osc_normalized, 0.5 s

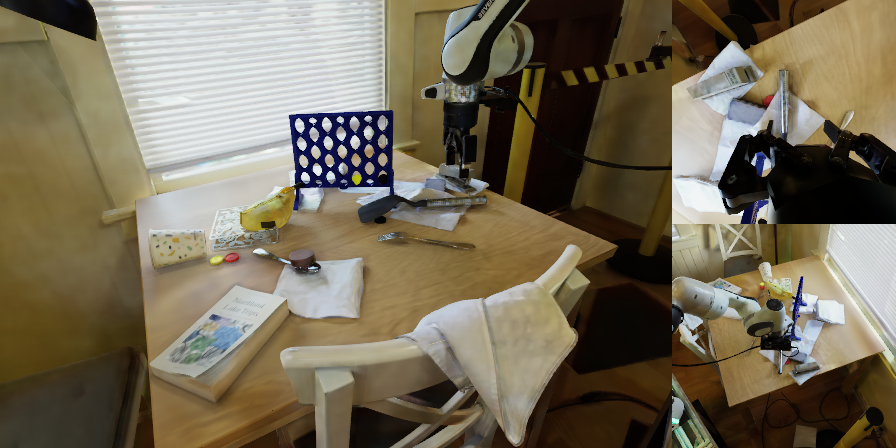R 575 -81 107, -2 0 -100, -75 66 1, 89. Camera 160 718 459, 64 -60 -48, -71 -70 -7

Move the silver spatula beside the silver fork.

[0.040, -0.021, -0.066, -0.002, 0.003, 0.002, -1.00]
